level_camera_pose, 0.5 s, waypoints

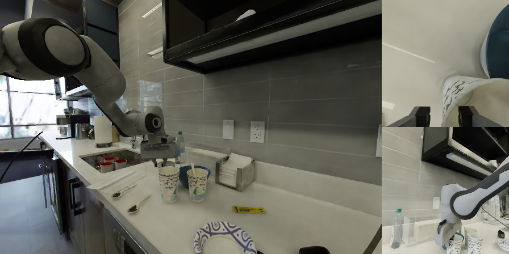R -152 258 743, 10 99 -5, 92 -12 -37, 28. Camera 360, 0 9 100, 100 0 0
R462564436510599495592488463028

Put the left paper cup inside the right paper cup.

R462565435511599495592489463028
